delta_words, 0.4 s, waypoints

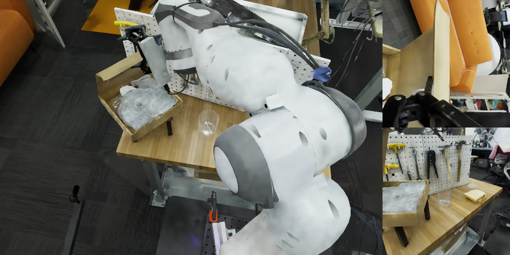R -210 637 668, -88 40 25, -30 -88 37, 87. Camera 1086, 0 85 52, 100 0 0

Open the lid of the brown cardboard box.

R left 40 up 21 away 61 tipnear 1 cw 1 tipright 2
